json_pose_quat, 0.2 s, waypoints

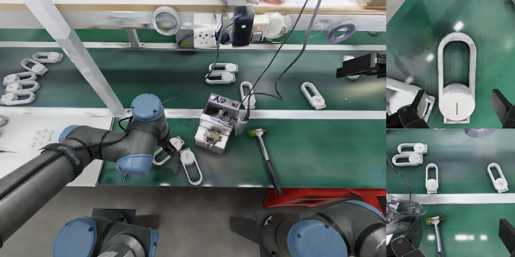R 369 -367 438, 50 1 -87, 1 -100 0, 88. L 310 124 78, 1 1 -100, 73 68 1, 78. Camera 77 5 762, 42 1 -91, 1 -100 0
{"right": {"position": [0.369, -0.367, 0.438], "rotation": [0.002, -0.967, -0.004, -0.256], "gripper": 0.088}, "left": {"position": [0.310, 0.124, 0.078], "rotation": [0.002, 0.397, 0.918, 0.004], "gripper": 0.078}}

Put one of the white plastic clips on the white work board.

{"left": {"position": [0.310, 0.123, 0.078], "rotation": [0.002, 0.399, 0.917, 0.003], "gripper": 0.077}}
